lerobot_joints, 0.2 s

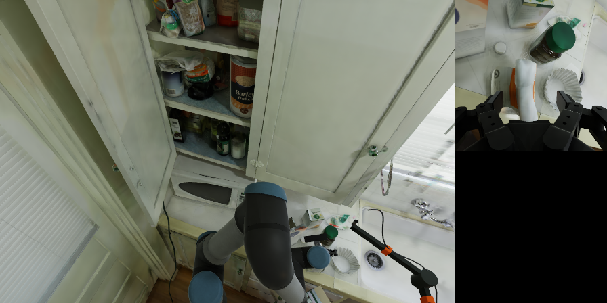R joints -295 -67 135 -180 -69 -93, 537 -9 171, 46 17 -87, 85 -35 39, 70. Camera -5 -200 1322, 25 60 -76, 93 -37 1
{"j1.pos": -295.4, "j2.pos": -66.7, "j3.pos": 135.3, "j4.pos": -180.3, "j5.pos": -69.1, "j6.pos": -93.0, "grip.pos": 82}

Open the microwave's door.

{"j1.pos": -298.1, "j2.pos": -80.4, "j3.pos": 137.0, "j4.pos": -164.8, "j5.pos": -68.8, "j6.pos": -93.5, "grip.pos": 82}
